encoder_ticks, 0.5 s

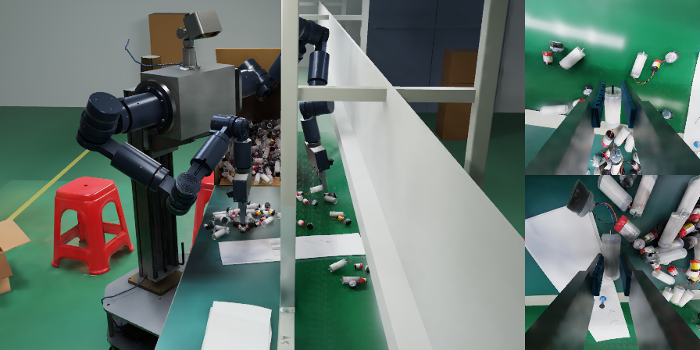R joints 147 -110 18 89 55 -115 67, 260 -60 83, 0 1 -100, -49 87 1, 18. L joints -51 96 -131 114 -122 -41 53, 367 301 102, 21 13 -97, 68 -73 5, 19. Camera 1254 -1414 842, -53 78 -34, 83 56 0
3721,801,2247,3064,2677,744,2807,18,1470,3135,563,3349,663,1581,2656,19

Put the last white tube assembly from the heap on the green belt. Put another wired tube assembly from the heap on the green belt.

3721,801,2247,3064,2677,744,2807,10,1509,3178,633,3324,764,1622,2690,5
